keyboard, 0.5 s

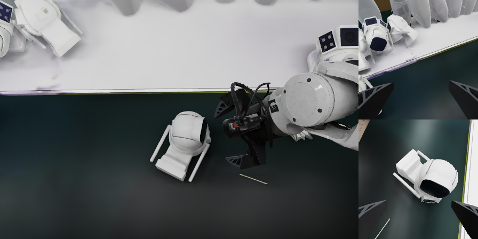R 102 673 180, -47 88 -1, -25 -12 96, 89. L -418 631 114, 28 58 76, 92 5 -38, 90. Camera 836, 0 95 31, 100 0 0

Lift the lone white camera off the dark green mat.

R> a60 f16 s30 i5 q23 l13
